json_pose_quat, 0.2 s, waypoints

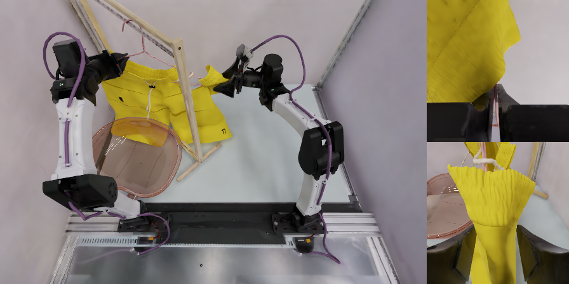R 446 7 335, 14 99 5, 99 -14 -1, 52. L 454 321 444, 94 -5 -34, 34 21 92, 3. Camera -121 3 852, 51 3 -86, 1 -100 -3
{"right": {"position": [0.446, 0.007, 0.335], "rotation": [0.477, -0.522, -0.449, -0.546], "gripper": 0.052}, "left": {"position": [0.454, 0.321, 0.444], "rotation": [0.458, 0.525, 0.628, 0.347], "gripper": 0.003}}

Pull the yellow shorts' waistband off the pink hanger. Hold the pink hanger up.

{"right": {"position": [0.440, -0.027, 0.325], "rotation": [0.464, -0.491, -0.468, -0.570], "gripper": 0.012}, "left": {"position": [0.450, 0.325, 0.438], "rotation": [0.460, 0.498, 0.652, 0.339], "gripper": 0.000}}
